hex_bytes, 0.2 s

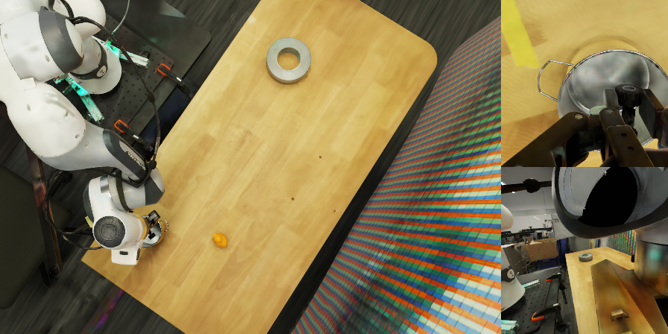R -318 1347 -28, -1 100 0, 77 0 64, 20. Camera 1429, -1 99 11, 100 1 0

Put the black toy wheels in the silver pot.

8028048AE800800800FFB
